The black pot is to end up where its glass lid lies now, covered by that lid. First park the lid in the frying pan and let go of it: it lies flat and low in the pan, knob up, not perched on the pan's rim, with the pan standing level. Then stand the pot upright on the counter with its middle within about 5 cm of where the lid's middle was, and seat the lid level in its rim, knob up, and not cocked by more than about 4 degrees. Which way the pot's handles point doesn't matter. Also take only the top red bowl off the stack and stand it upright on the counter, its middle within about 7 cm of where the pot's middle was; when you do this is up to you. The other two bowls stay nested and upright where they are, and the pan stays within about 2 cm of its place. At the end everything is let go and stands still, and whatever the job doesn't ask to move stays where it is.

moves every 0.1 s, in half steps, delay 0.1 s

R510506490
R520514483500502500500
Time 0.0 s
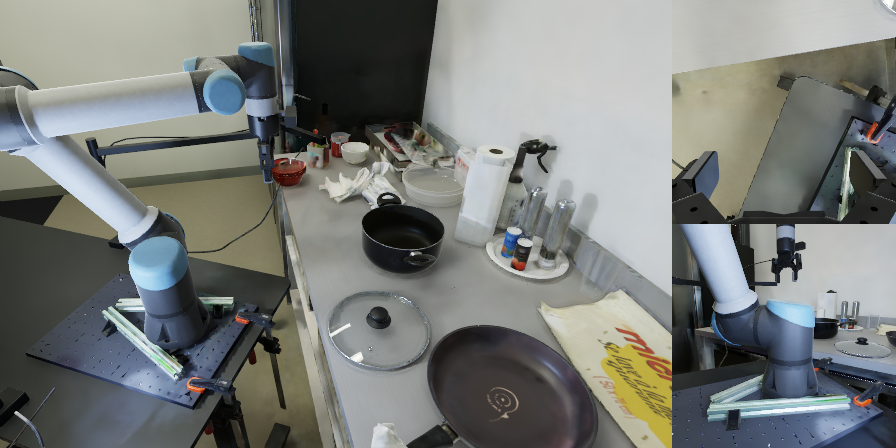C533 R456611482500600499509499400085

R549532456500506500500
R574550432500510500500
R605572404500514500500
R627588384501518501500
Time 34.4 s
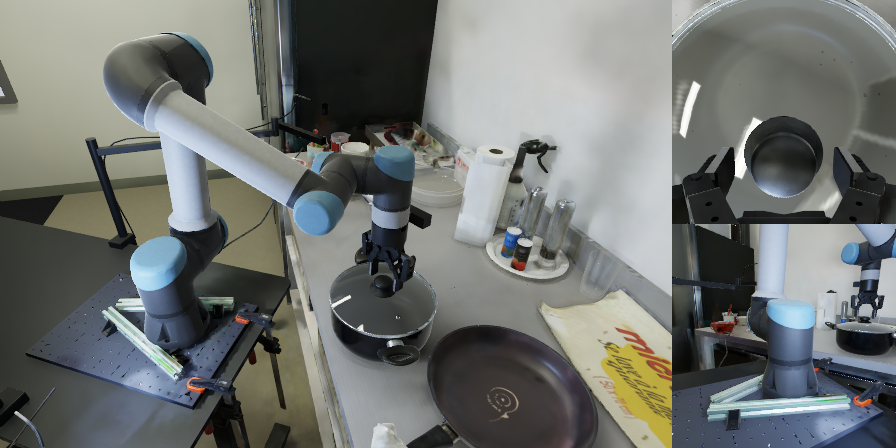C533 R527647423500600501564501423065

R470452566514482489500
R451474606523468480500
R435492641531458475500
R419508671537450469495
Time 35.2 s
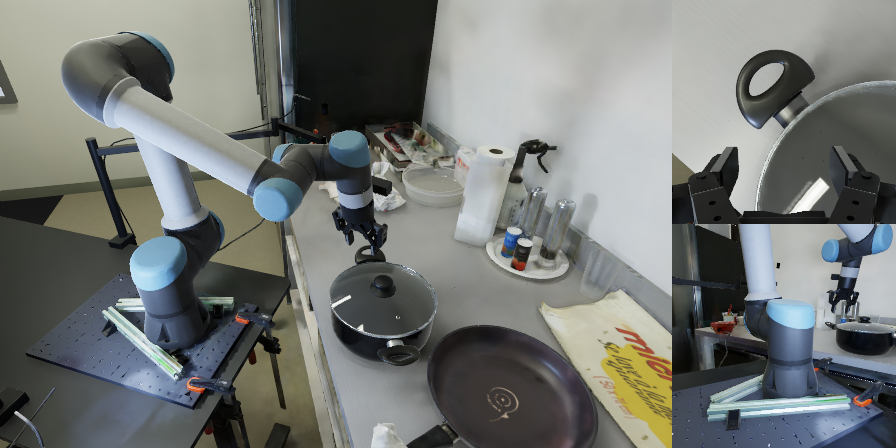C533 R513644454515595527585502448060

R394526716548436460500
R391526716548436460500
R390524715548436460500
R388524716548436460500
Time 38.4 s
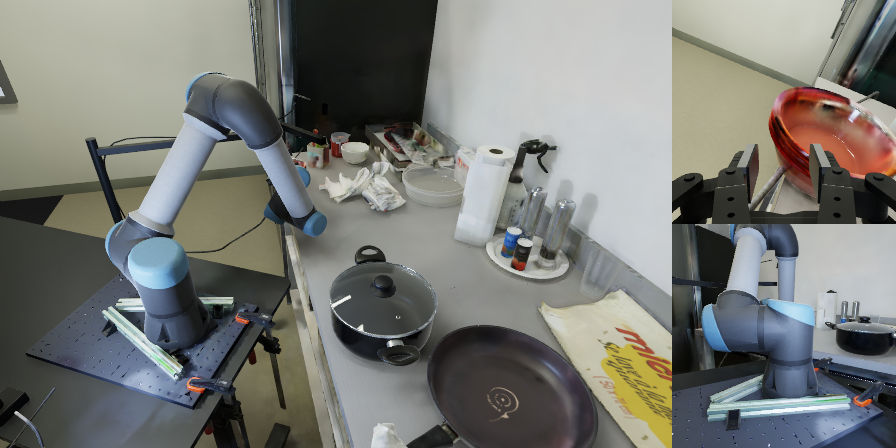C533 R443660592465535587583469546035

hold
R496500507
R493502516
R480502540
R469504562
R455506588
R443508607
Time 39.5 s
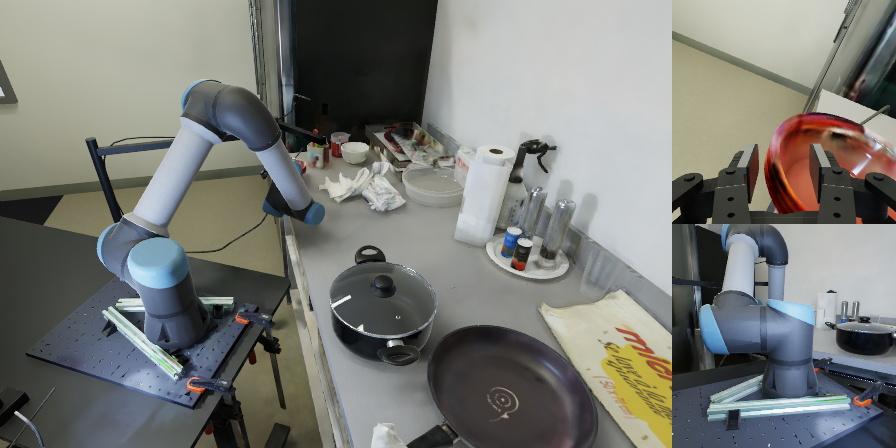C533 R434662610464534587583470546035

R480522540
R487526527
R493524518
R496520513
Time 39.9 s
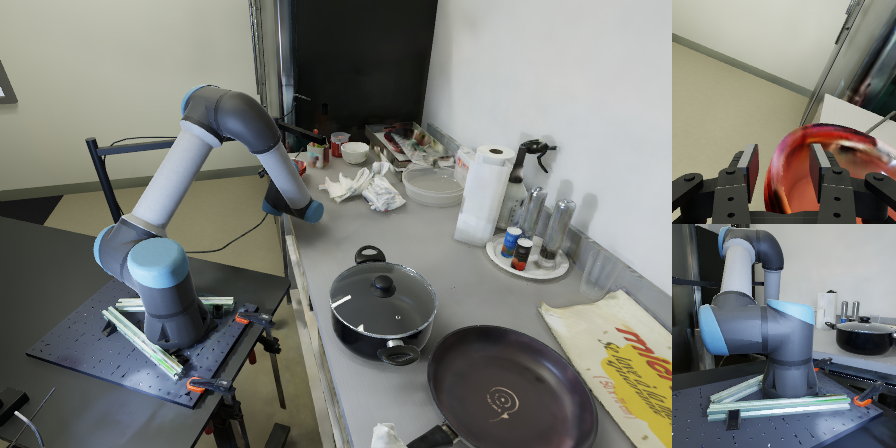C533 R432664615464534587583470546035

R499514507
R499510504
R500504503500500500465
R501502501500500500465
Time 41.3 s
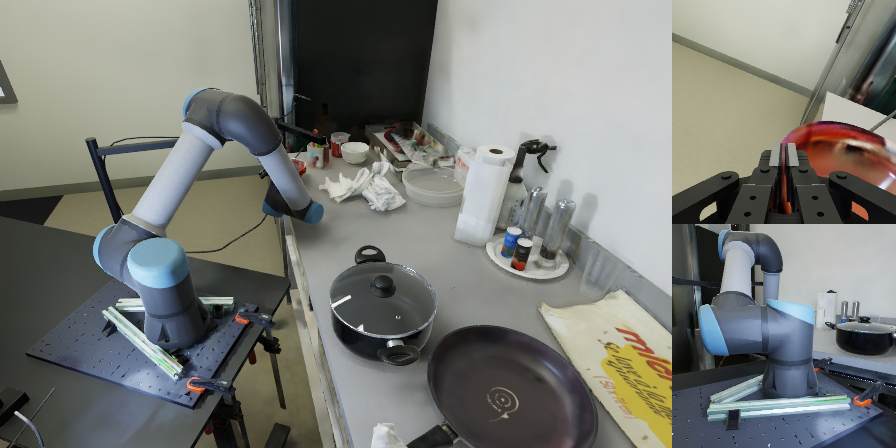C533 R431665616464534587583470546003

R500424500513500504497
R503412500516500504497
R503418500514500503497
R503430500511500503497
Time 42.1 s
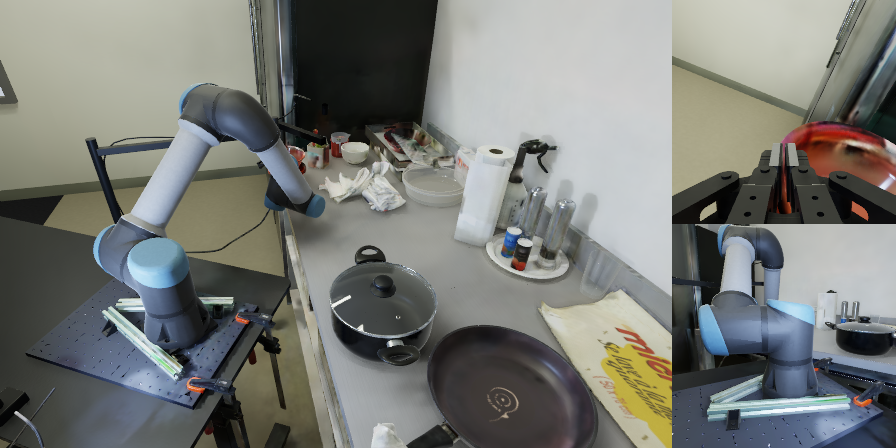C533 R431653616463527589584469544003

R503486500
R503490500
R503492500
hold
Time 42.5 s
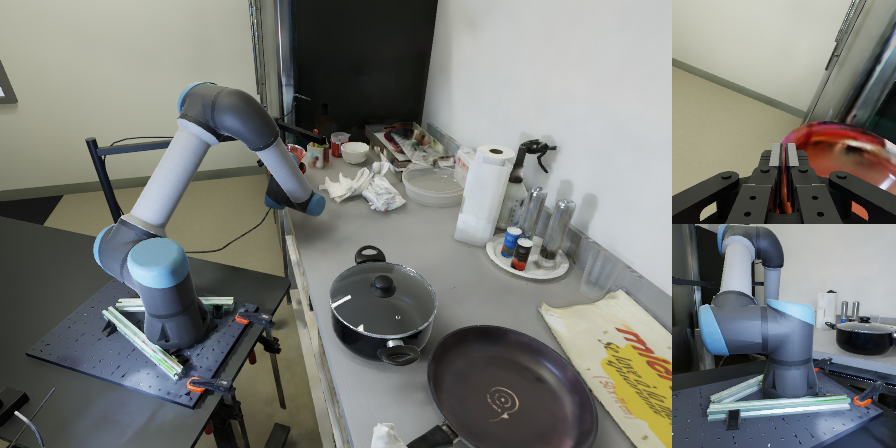C533 R431651616463526589584469544003

hold
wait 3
R503506492500504500497
R507508484503510500497
R520512460503524500497
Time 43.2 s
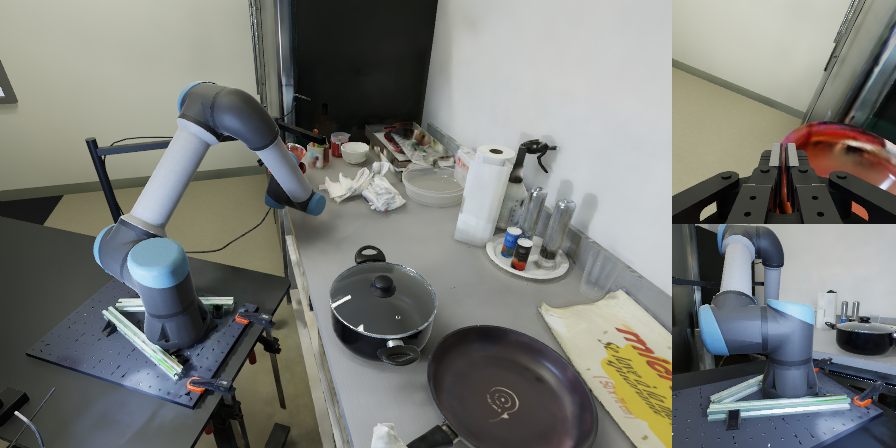C533 R432651615464526590585469543003

R531516438503538500497
R547522405503558500497
R559526376506576500497
R571530353506590500497
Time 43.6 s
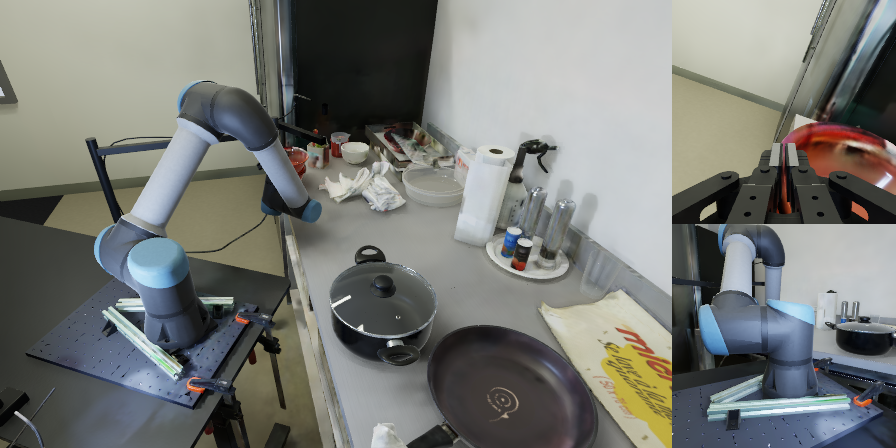C533 R436653607480525595591468528003

R578532335507600499497
R586530326507604501497
R592530320507606501497
R607526325507604501497
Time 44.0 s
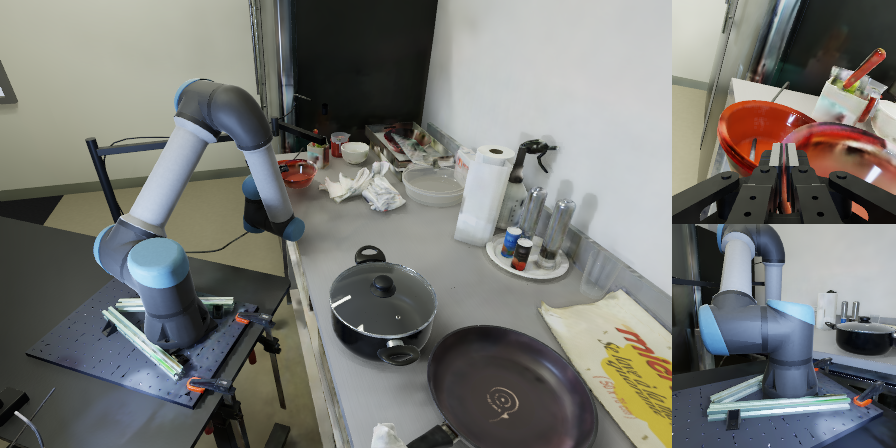C533 R446657589520522595594467488003

R620526332504602501497
R643524343501598504497
R660522354500596506497
R677520366499592507497
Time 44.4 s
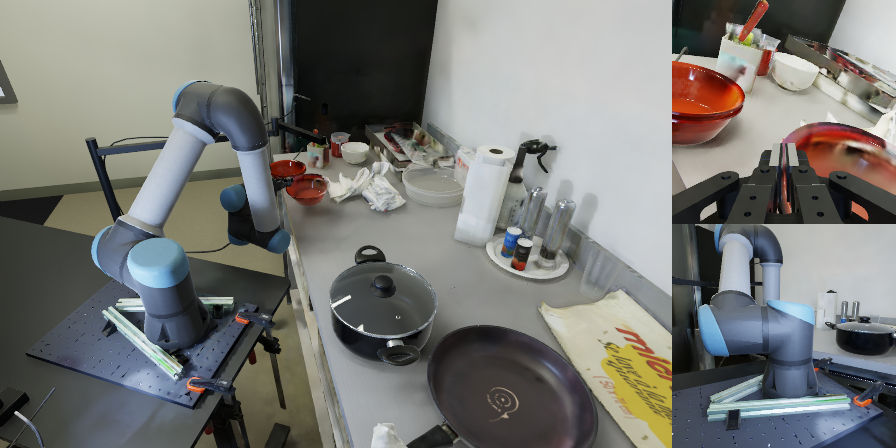C533 R461660570557521579581469450003

R688518371499590507497
R697516374497588508497
R701516378497588508497
R704514378497588508497
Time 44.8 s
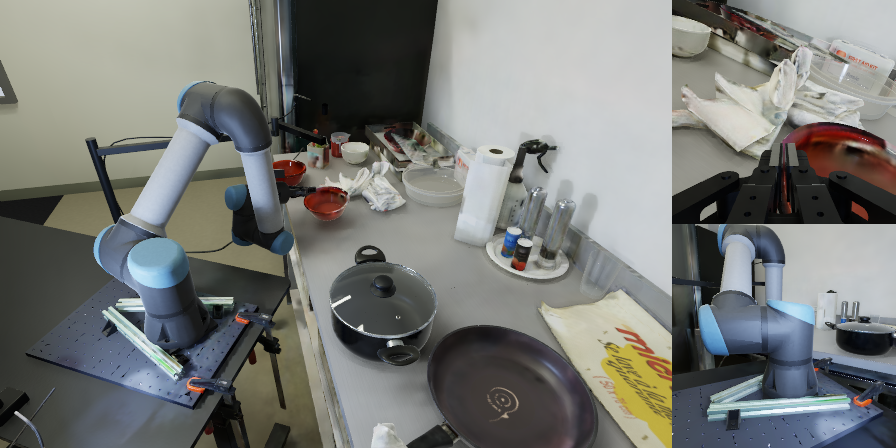C533 R484661555582524553558471424003

R702512380497588508497
R702510380497588508497
R702510380497588508497
R701512378497588508497
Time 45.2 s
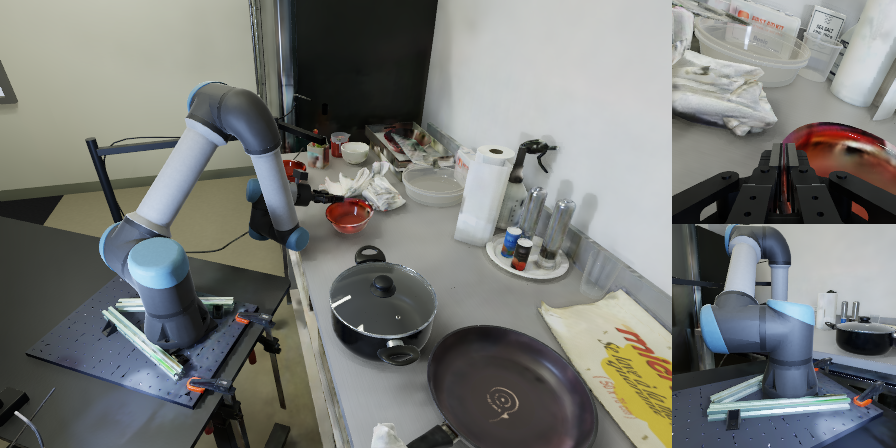C533 R509662541594528520528471408003

R701512378497588508497
R697512380497588508497
R694512383497586508497
R674514394497578508497
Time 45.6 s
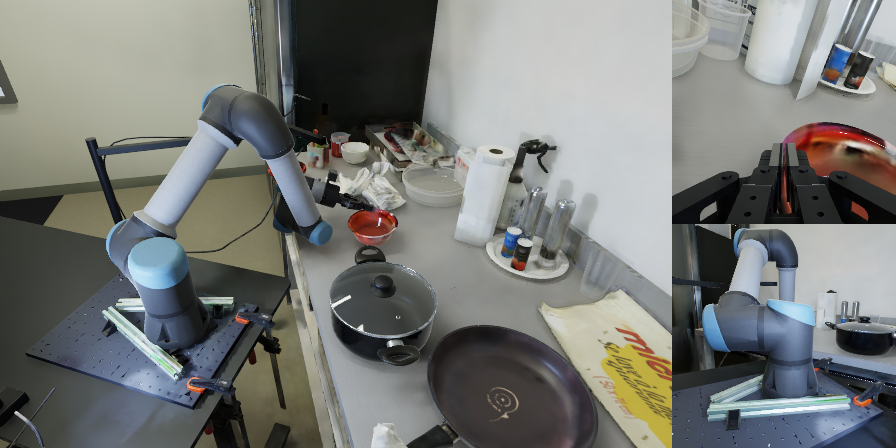C533 R534663527594531485494471404003

R654514405497568508497
R619522426497554506497
R591528443497540506497
R557534463497526503497
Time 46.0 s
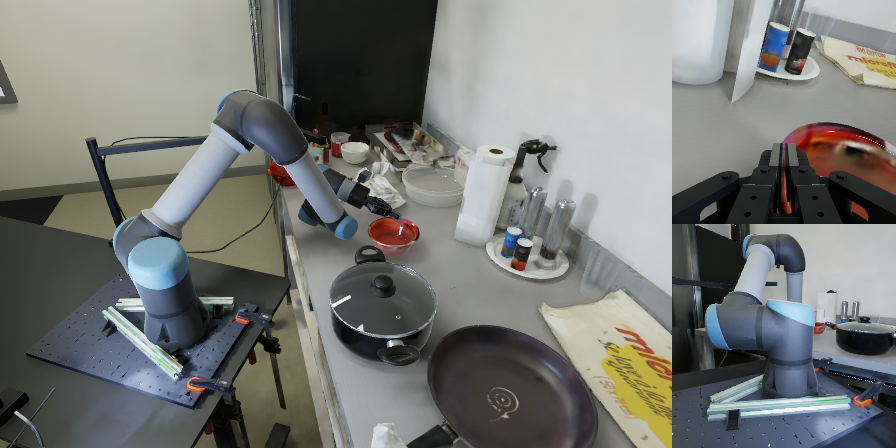C533 R551665517585534460470470409003

R534540477499516501497
R516536487499508501497
R507532493
R501524496
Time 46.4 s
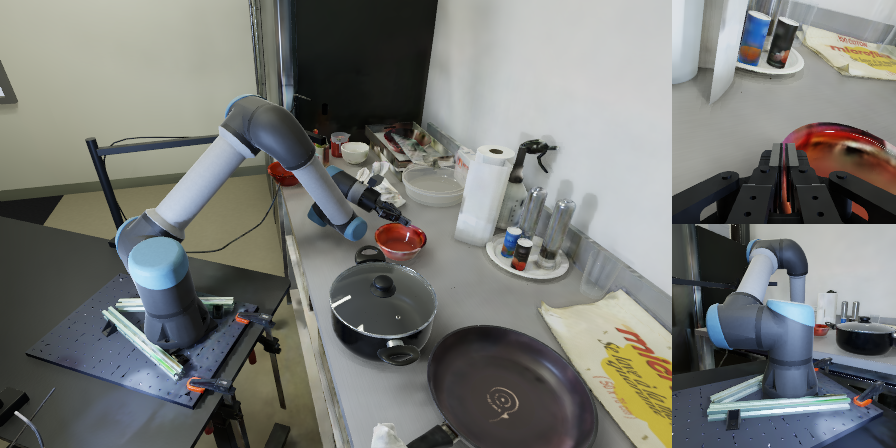C533 R555668514583534455464470412003

R500518497
R500514497
R500510497
R500508497
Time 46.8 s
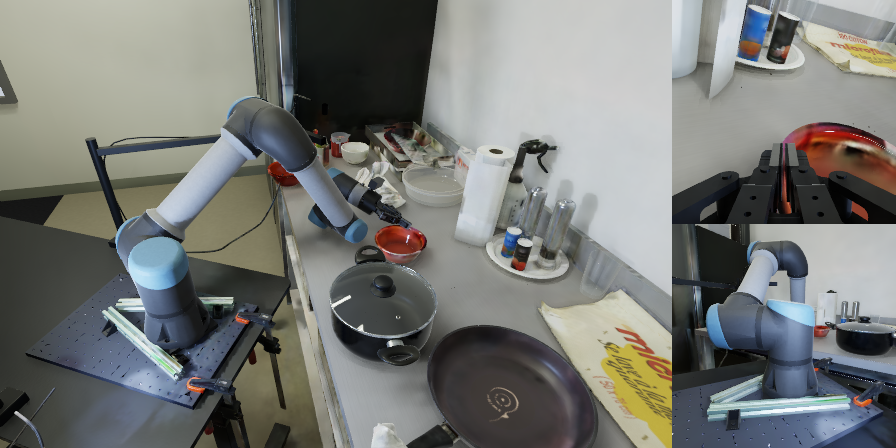C533 R555670514582534455464469412003

R499504499
hold
hold
hold
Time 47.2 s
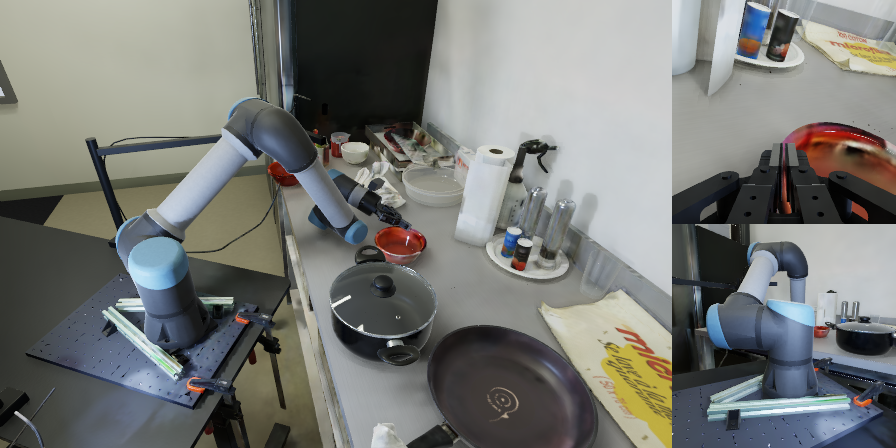C533 R555671514582534454464469412003

hold
R500500500500500500531
R500498500500500500531
R500498500500500500531
R500498500500500500531
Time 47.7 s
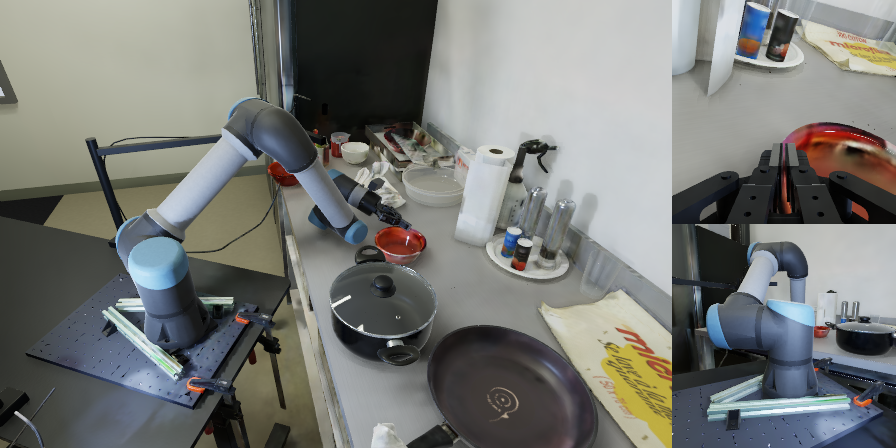C533 R555671514582534454464469412017

R500488500500500500518
R500476500
R494458503500500500505
R489442506500500500505
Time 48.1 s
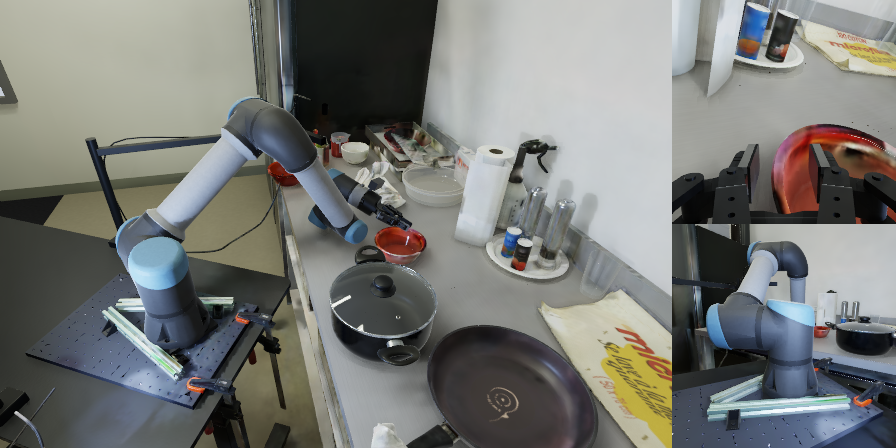C533 R555669514582534454464469412034

R467438518500500500523
R446438531500500500523
R426446542500500500539
R411454550501500499538
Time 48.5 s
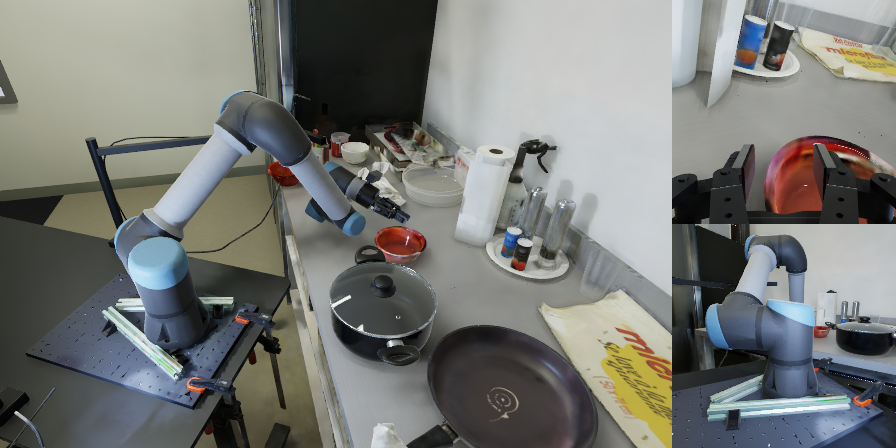C533 R551663516582534454464469412053

R419464547501500499531
R431474538501500499527
R453482527500500500513
R470488516500500500507
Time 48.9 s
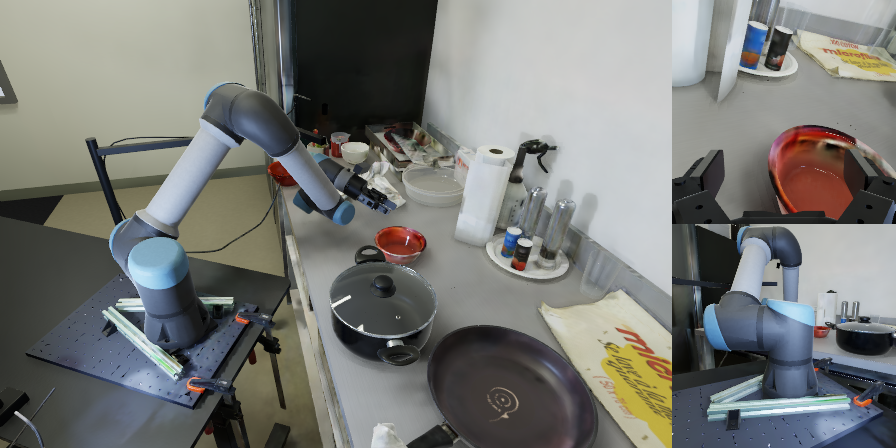C533 R542659521582534454464469412084

R484490510
R492492506
R496494504
R497494503
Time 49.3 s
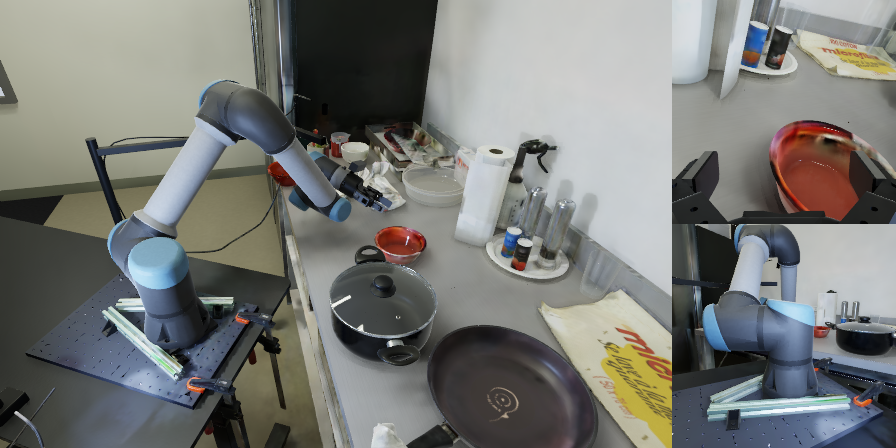C533 R540659522582534454464469412085

R499496501
hold
hold
hold
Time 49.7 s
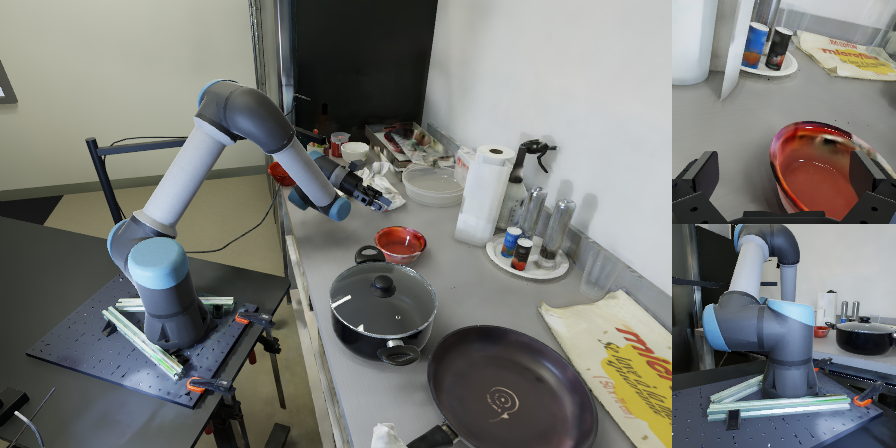C533 R540658522582534454464469412085

hold
hold
hold
hold
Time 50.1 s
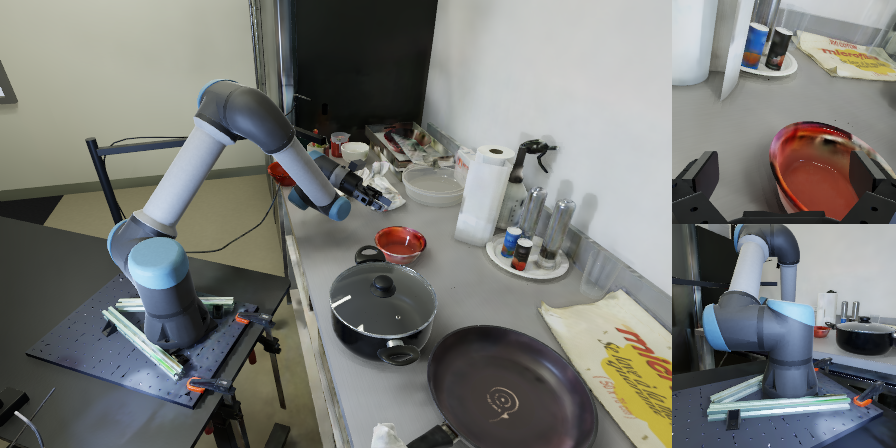C533 R540658522582534454464469412085

hold
hold
hold
hold
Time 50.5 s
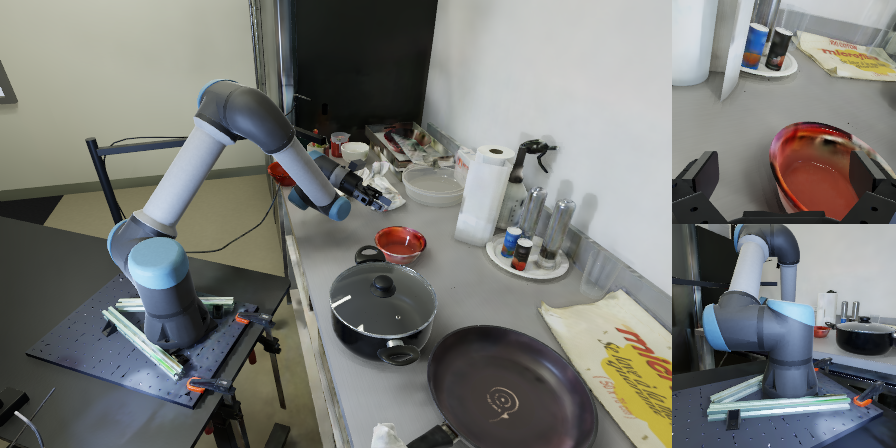C533 R540658522582534454464469412085

hold
hold
hold
hold
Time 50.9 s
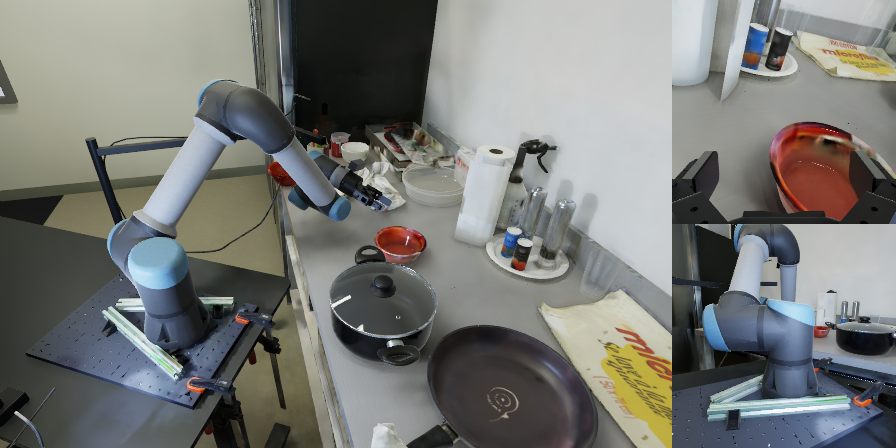C533 R540658522582534454464469412085

done
